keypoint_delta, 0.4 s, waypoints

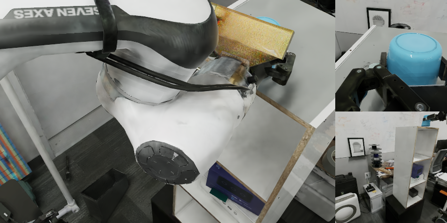R 166 386 473, 49 19 85, 87 2 -50, 66. Camera 745, 0 78 62, 100 0 0

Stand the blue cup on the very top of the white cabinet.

R512511516541497477470494516
